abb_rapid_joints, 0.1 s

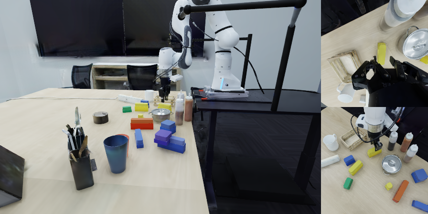R joints 8 27 7 -146 -32 173 65, 399 152 89, 0 0 -100, 35 94 0, 53. Camera 282 1336 430, 12 -94 -31, -99 -12 0
MoveAbsJ [7.6,27.3,6.7,-145.7,-32.0,173.0,64.8], vmax, fine, tool0;
g_MoveTo 53.1;

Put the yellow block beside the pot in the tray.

MoveAbsJ [11.4,33.5,2.7,-142.5,-33.4,176.3,66.5], vmax, fine, tool0;
g_MoveTo 53.3;
